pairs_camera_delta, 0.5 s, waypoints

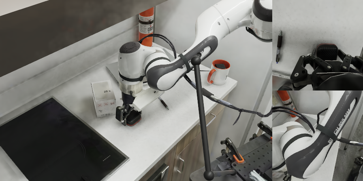R -18 118 1095, 1 77 64, -70 47 -55, 83. Camera 812, 0 -76 -65

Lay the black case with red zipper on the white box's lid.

position x=-4 y=+0 z=+4 rotation rx=+0.8 ry=+0.0 rz=+0.1
